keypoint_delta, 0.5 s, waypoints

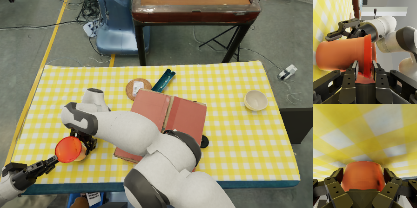R -385 855 132, -36 67 -65, 88 0 -48, 75. L -450 766 71, 81 1 59, 0 -100 1, 26. Camera 876, -1 91 40, 100 1 0

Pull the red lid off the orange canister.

R499501499536502483465501521 L495497500499500500500491501
